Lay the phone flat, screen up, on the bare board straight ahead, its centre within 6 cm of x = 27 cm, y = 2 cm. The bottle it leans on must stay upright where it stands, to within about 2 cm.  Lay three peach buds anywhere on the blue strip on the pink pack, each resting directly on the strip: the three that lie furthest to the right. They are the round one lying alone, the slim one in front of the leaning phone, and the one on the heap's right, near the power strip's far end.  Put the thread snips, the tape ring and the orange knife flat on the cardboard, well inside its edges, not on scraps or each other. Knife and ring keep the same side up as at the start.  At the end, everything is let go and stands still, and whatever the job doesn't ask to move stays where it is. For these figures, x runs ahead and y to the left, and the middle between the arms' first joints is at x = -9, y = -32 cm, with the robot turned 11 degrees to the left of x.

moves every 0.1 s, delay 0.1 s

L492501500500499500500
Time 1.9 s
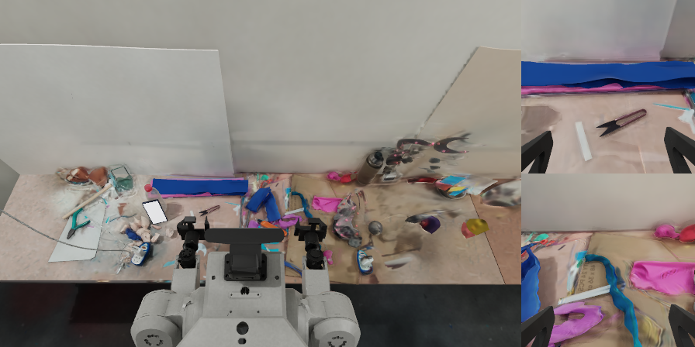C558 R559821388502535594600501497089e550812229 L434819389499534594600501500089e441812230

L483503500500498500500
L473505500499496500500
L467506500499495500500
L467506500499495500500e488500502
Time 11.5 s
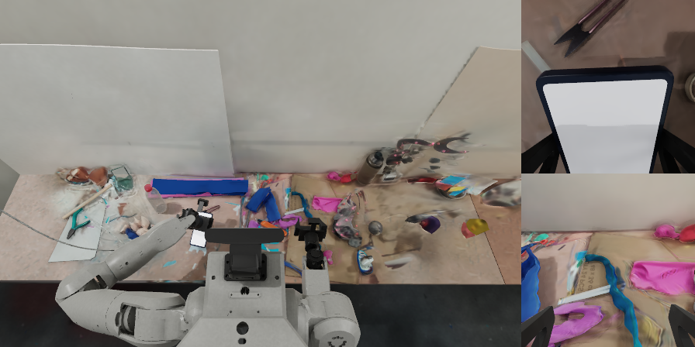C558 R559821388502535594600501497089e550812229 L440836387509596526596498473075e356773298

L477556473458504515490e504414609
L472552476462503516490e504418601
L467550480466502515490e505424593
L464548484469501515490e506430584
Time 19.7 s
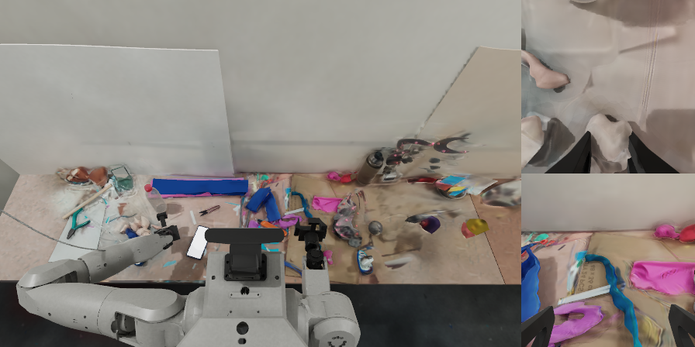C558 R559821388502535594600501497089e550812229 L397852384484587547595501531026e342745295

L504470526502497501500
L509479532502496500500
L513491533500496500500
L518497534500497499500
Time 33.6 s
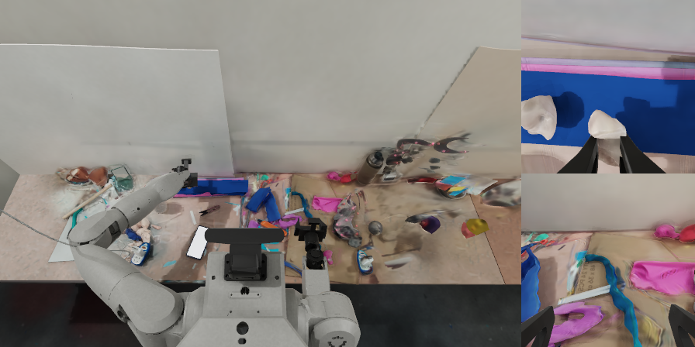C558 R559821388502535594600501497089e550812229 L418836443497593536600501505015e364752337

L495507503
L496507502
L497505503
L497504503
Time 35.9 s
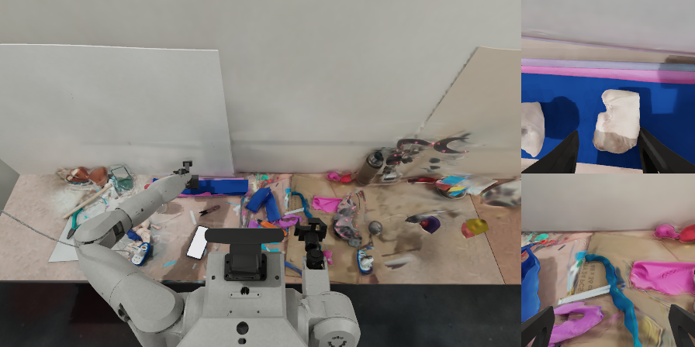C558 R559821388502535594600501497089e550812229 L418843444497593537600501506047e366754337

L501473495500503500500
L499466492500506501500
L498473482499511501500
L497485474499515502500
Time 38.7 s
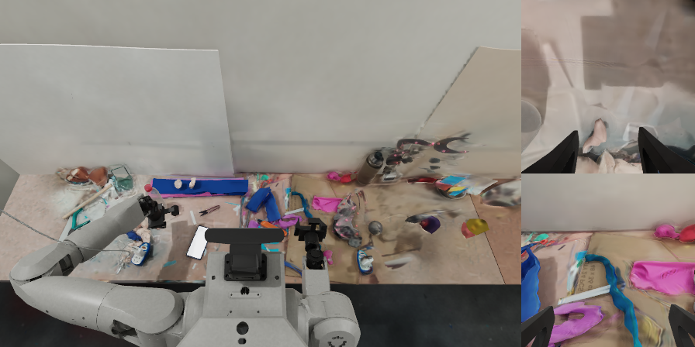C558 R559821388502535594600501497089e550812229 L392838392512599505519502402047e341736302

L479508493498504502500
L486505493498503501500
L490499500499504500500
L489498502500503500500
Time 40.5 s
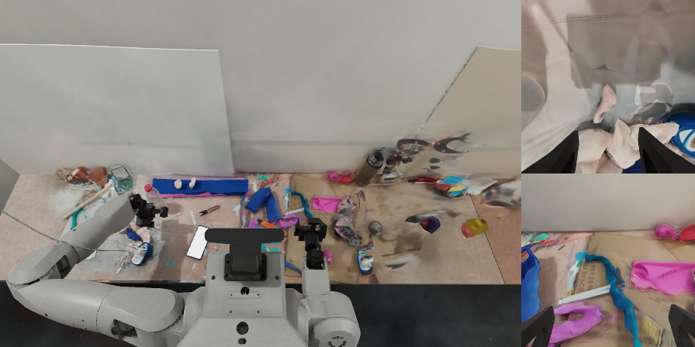C558 R559821388502535594600501497089e550812229 L380839391510599500505500400047e341736300

hold
L500509500500503503495
L500518500500506505495
L502525500499507506500
L506526501499507505500
L506523502500506504500
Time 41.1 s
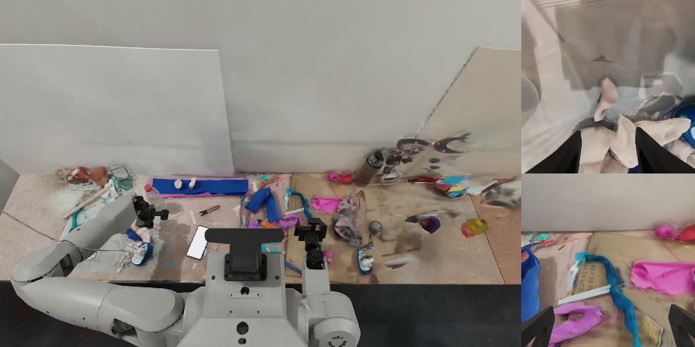C558 R559821388502535594600501497089e550812229 L378844392503600500499500400043e342738302

L505516500500504502500e505513504
L502513500e503512501
L502515498
L502517495
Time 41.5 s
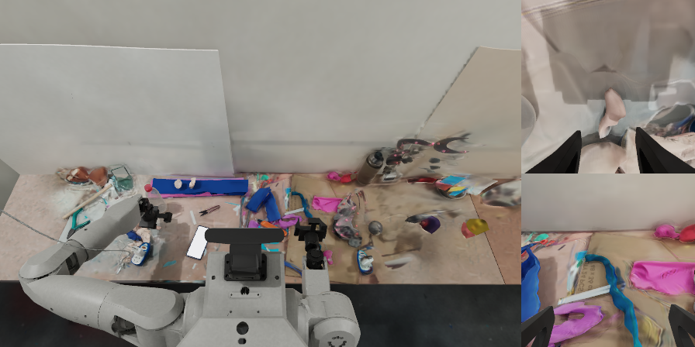C558 R559821388502535594600501497089e550812229 L379849393500600501494501400043e343742304

L503512498
L503510500
L502510500
L503511500
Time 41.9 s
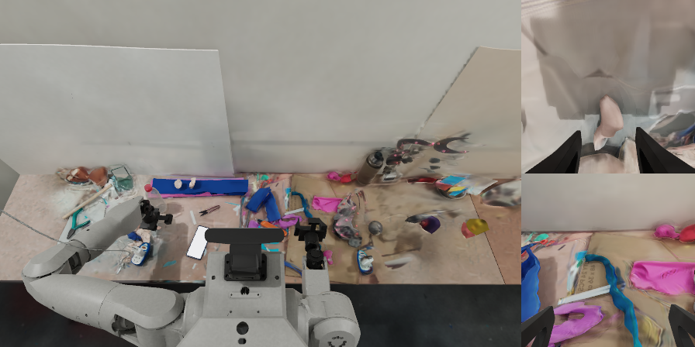C558 R559821388502535594600501497089e550812229 L378853392500600500494500400043e344743305

L504509499
L504506500
L503503500
L502502500500501500463
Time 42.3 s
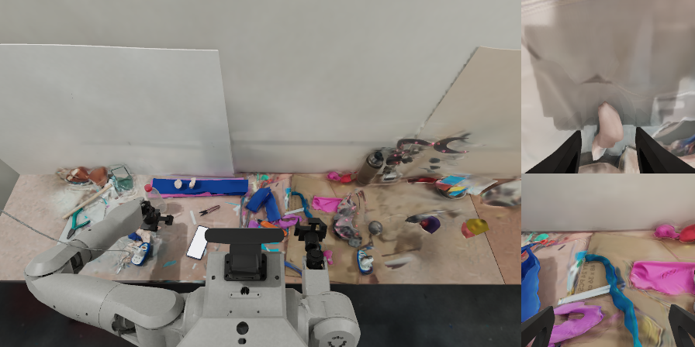C558 R559821388502535594600501497089e550812229 L379855392500600500494500400043e344744306

L502502500500501500463
L502502500500500500476
L502502500
L502502500
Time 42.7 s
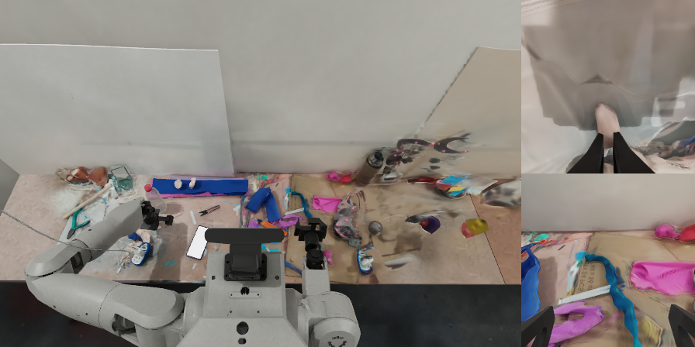C558 R559821388502535594600501497089e550812229 L379855392500600500493500400007e344744306

L501501500
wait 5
L501492500500500500495
L501482500500500500495
L507472500500500500495
L510466499500500500507
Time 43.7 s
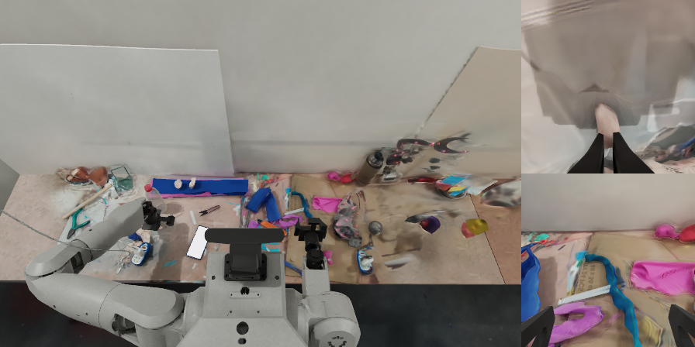C558 R559821388502535594600501497089e550812229 L381854390500600498492498400006e344744306

L518470502
L526477501501498501500
L533488498
L537493498
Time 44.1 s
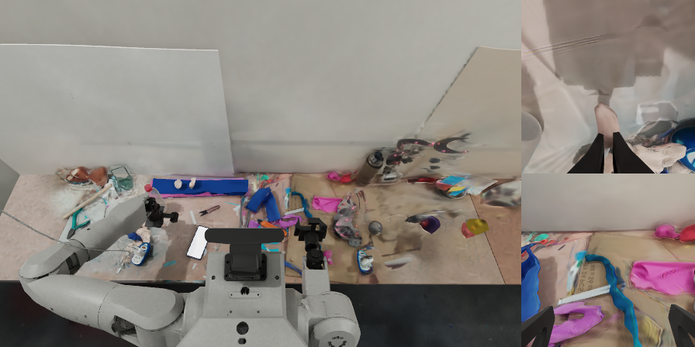C558 R559821388502535594600501497089e550812229 L388844391499600500495499400006e344742305

L539496498501500499500
L538496498e507513508
L537496499500499500500e508515510
L537498499
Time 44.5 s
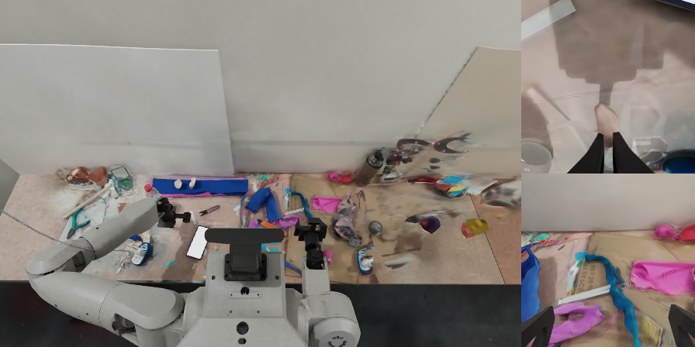C558 R559821388502535594600501497089e550812229 L403843390499600501496501400006e346745309

L538500501498499500500
L537495510
L535493517
L533491521501499499500
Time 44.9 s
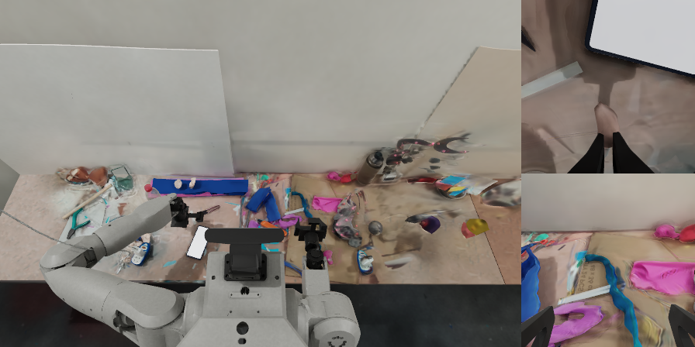C558 R559821388502535594600501497089e550812229 L417844390499600498497498400006e351750315

L529490526
L527491526500498500500
L525489531
L524488533
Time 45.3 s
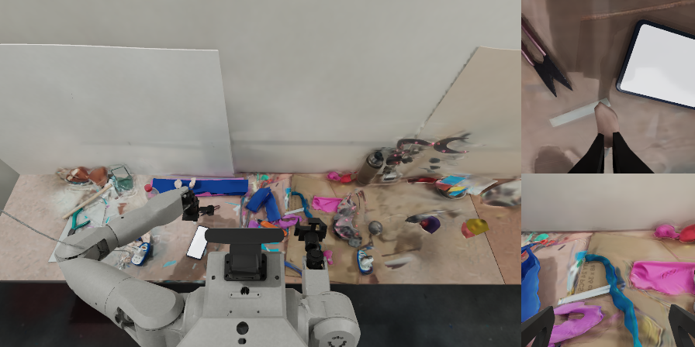C558 R559821388502535594600501497089e550812229 L428842398499600498499498400006e357754325

L521488535501498500500e522510524
L519488535e522510523
L518490535
L518493532500499500500
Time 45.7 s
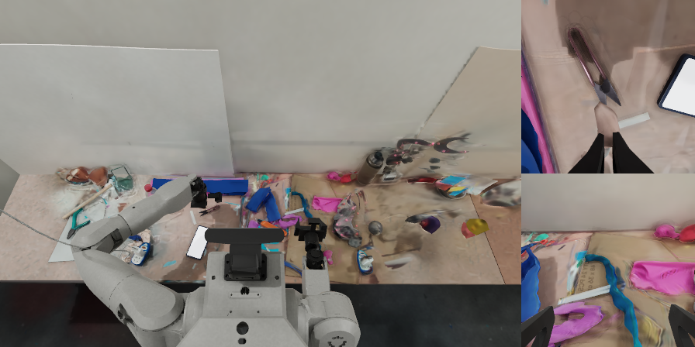C558 R559821388502535594600501497089e550812229 L436837412500600500501500400006e366757334

L517491534
L516490535500498500500
L516487537
L516487537
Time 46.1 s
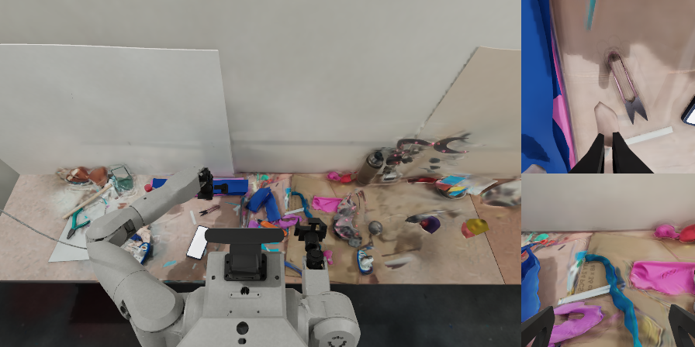C558 R559821388502535594600501497089e550812229 L443837423499600498503498400006e375759343

L517489536501499500500
L517490535e529504520
L511493522e519504512
L509502517
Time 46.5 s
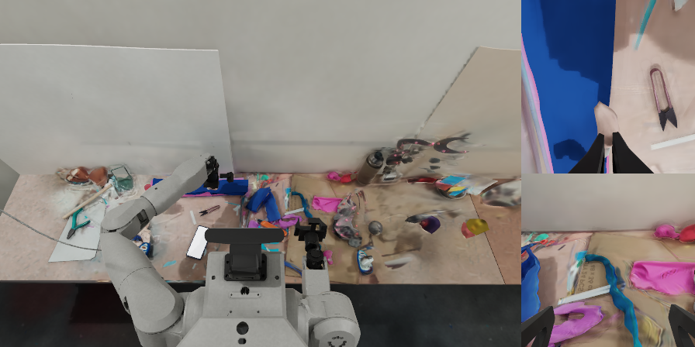C558 R559821388502535594600501497089e550812229 L449834437499600500504500400006e385759351

L507510514
L503513515499498500500
L504507509
L503506505
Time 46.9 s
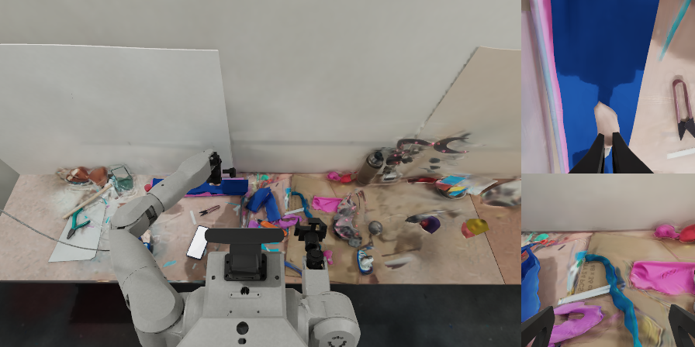C558 R559821388502535594600501497089e550812229 L451837442499600500505500400006e391761355

L500507503
L498508503
L499507501
L500506501
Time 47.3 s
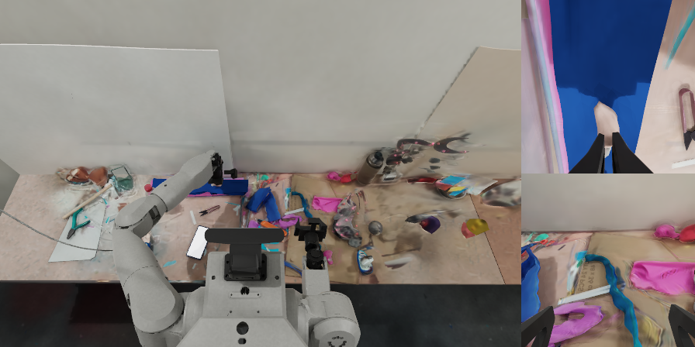C558 R559821388502535594600501497089e550812229 L451840443499600500505500400006e393763355

L500505502
L499505502
L499504502
L499501501
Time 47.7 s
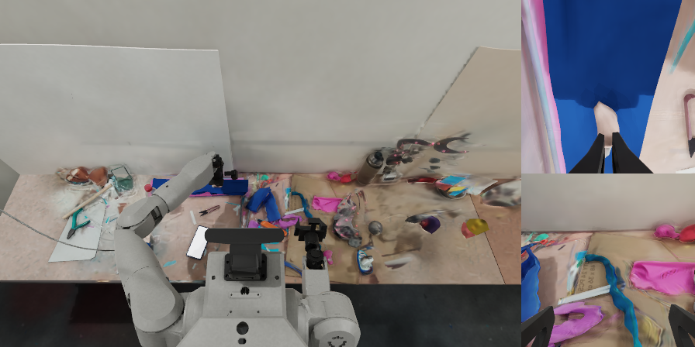C558 R559821388502535594600501497089e550812229 L452843443499600500505500400005e394764355

L499499501
L498497502
L498497502
L499498502
L498498501
L499499501
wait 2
R495503500498496499460 L499499500500500500538
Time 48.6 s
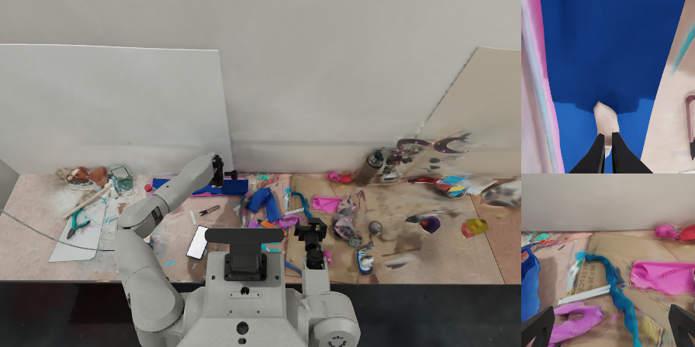C558 R559821388502535594600501497089e551812229 L452844443499600500505500400005e395764355

R491506499495491497460 L499499500500500500538
R486509499492486495474 L500499500500500500526
R486509500492483494495 L500499500500500500507
R484509501492482494500 L500491500
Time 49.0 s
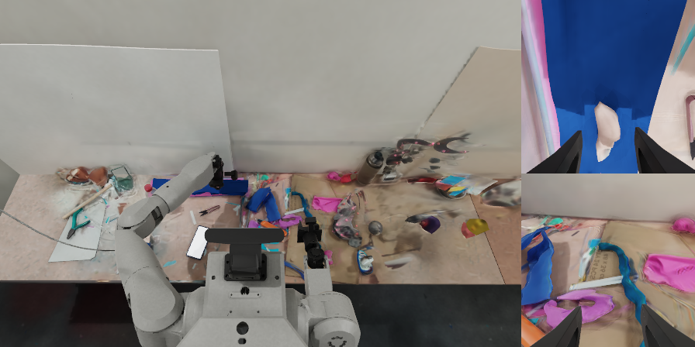C558 R554824388491543590599499511047e559812231 L452844443499600500505500400041e394764355

R485510501491483493500 L500484499
R485511500491483493500 L498474496500499500500
R485510501492482493500 L492467495501497499500
R487510501492482493500 L484469489502494498500
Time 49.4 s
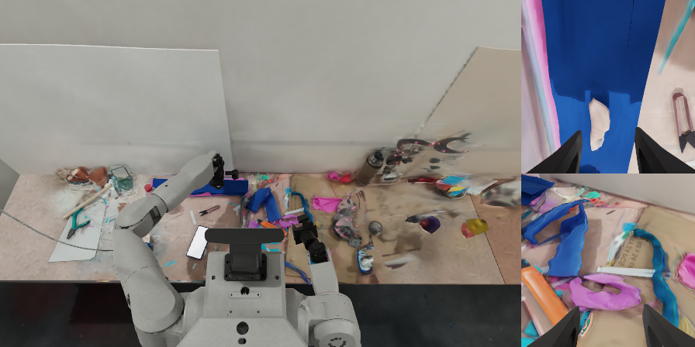C558 R546828387473554579593495535049e576811237 L453838441500600499505499400042e392762354

R487510501491483493500 L478475483502492498500
R487509502492483493500 L473485476502491498500
R487509502492483493500 L473493473501491497500
R488510503492483493500 L473500469501491497500e468509465
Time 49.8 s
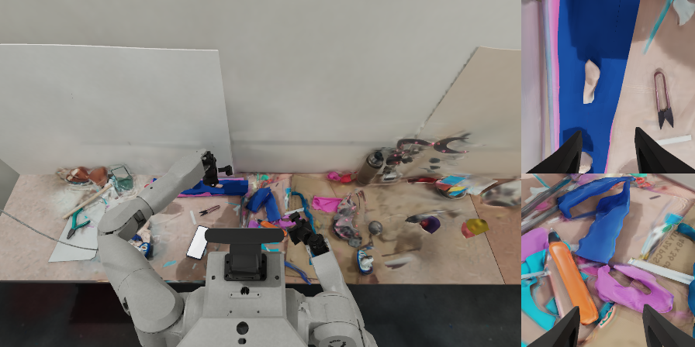C558 R539833386459566563581494558049e592809249 L447827436504600503515503401042e380759348

R489509503492483493500 L473501470501491497500e470510464
R489508504492483493500e538485548 L474503468501491497500
R490508504492483493500e535483550 L473501469501490497500
R491507505493483493500 L473499469501490497500
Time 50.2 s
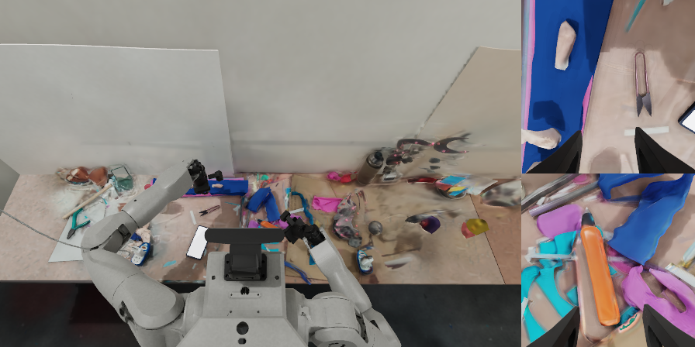C558 R532838385452576543564497577049e605805264 L438826426509599506527504404042e369762336

R491506506493484493500 L473499470501490497500
R497502507496491495500 L473500469501492495500
R502498508499497497500 L482502478499493499500
R504499505 L480500479499492501500e471432502
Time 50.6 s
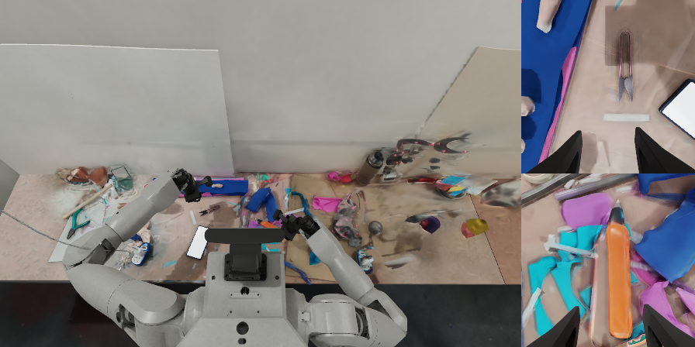C558 R527840385450582527549501587049e613800279 L430825415516598509538503407042e359760323

R502502500 L479492482502490500500e471431498
R501502500 L474483478504487498500e467438482
L461481469504484497500e462444465
L449485462503481497500e461452450
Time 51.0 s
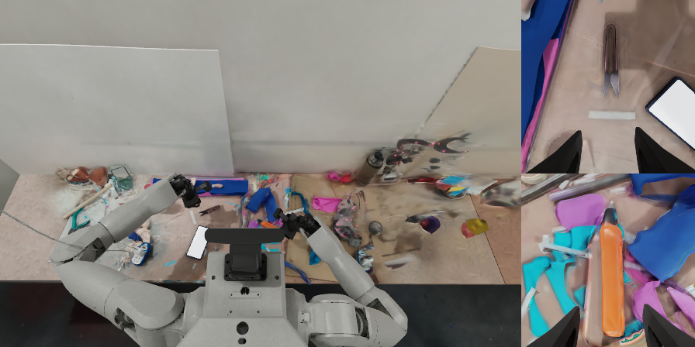C558 R528840386451583528549500587049e613800280 L430826410517598510542502409042e353750321

L449487459503482497500e465462443
L456491458502484496500e471471443
L464493461502486496500e477476447
L468495463501488496500e482478451
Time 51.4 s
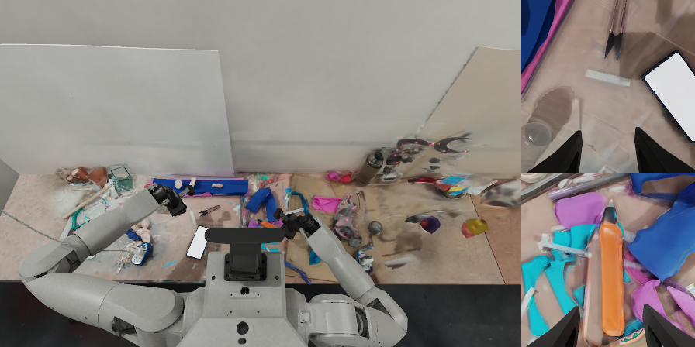C558 R528840386451583528549500587049e613800280 L415821399519597518559503419042e343738306

L479499476500493498500
L484497484501495499500
L489497485502495498500
L489496483501495497500
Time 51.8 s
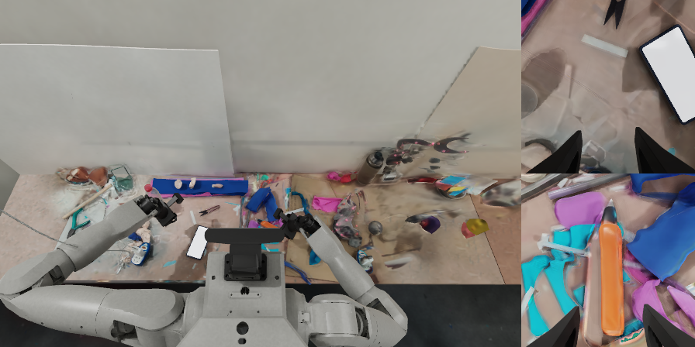C558 R528840386451583528549500587049e613800280 L408821389521596521567501426042e339733294

L486498488500496500500
L488499490500497500500
Re505496501 L493499491501497499500
Re505496501 L495499490
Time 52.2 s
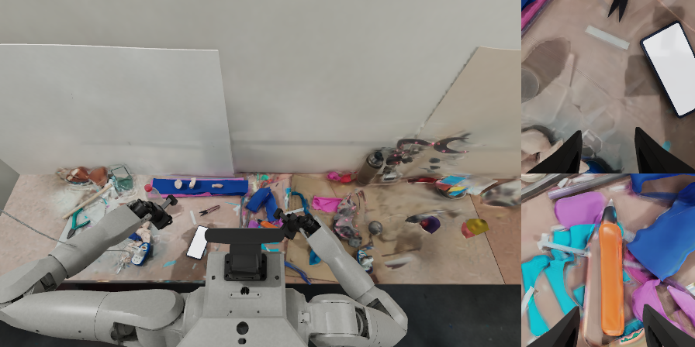C558 R528840386451583527549500587049e613800280 L404820386522595523571501430042e337729288

L492499491500498500500
R500498502 L492499493500498500500
L494499493500498499500
L494500492500498499500
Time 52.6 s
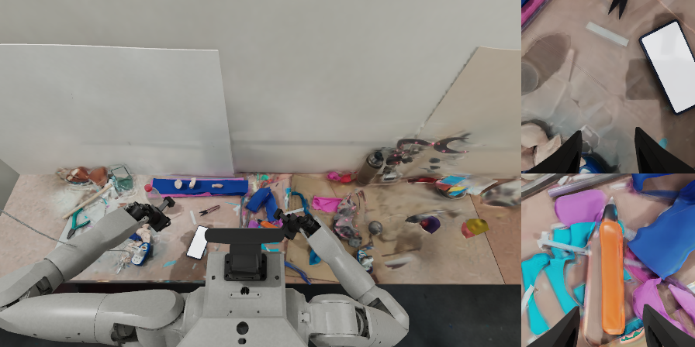C558 R528841386451583527549500587049e614799280 L402819384522594525573501432042e336727284

L495501493
L497501495
L499500497
hold
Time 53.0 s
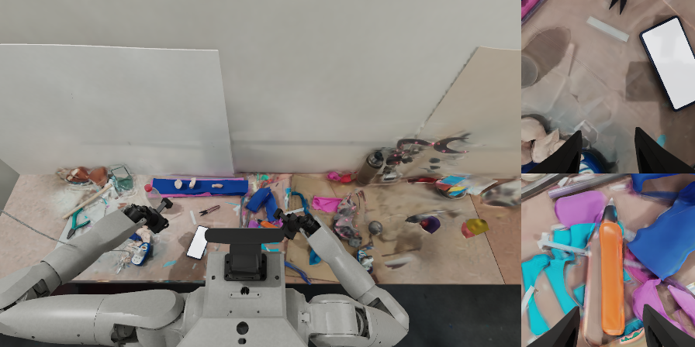C558 R528840386451583527549500587049e614799280 L400819382522594525574500433042e336726282

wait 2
R497507502
R495515504500499500500
R492522507
R490521508
R491517508
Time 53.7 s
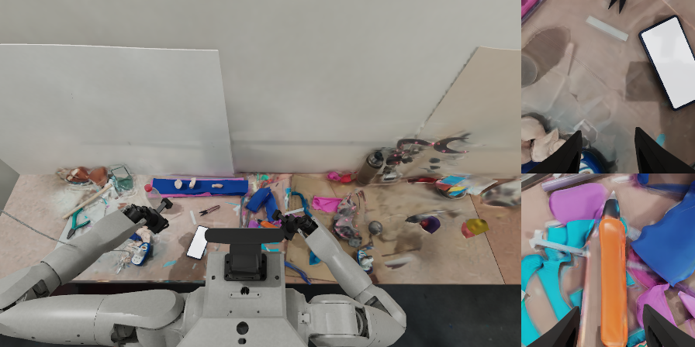C558 R527847387451583526549501587049e612800281 L400819382522594525574500433042e336726282

R495510505
R496508505
R495508504
R495509505501499500500
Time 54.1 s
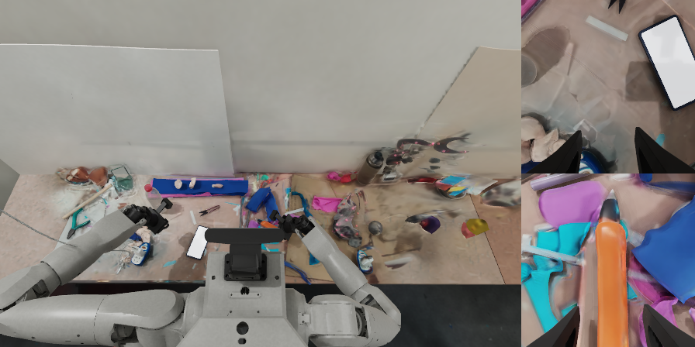C558 R524851389451583526549501587049e609802283 L400819381522594525574500433042e336726282

R495507503
R496507503
R496506503
R495506503
